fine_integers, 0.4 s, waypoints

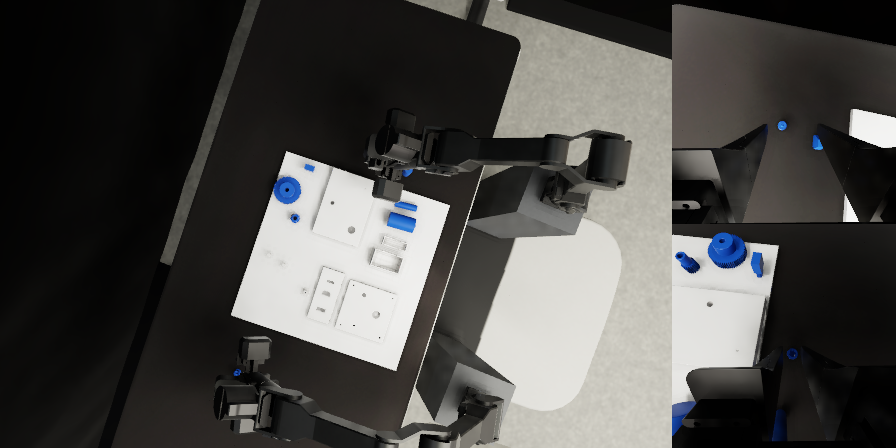R 411 -167 40, 52 10 -85, 20 -98 0, 20. L 504 369 61, 51 12 -85, 28 -96 3, 57. Camera 414 40 1196, 2 -4 -100, -93 -38 0
41054,-16676,3998,-29568,-2948,-8411,2005,50374,36859,6081,-29448,-4294,-8435,5683

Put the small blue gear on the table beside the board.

41921,-15333,6582,-29585,-2943,-8373,3454,50377,36818,6037,-29439,-4152,-8480,5714
